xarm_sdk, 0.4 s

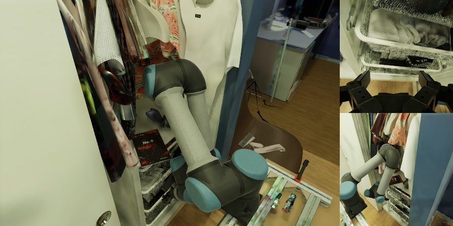R 327 15 -214, 62 -22 -75, 0 -96 28, 85. Camera -105 535 846, 49 -60 -63, -77 -64 0
arm.set_servo_cartesian([326.7, 14.8, -214.1, 159.7, -36.5, 12.2])
arm.set_gripper_position(848)

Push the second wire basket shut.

finish()
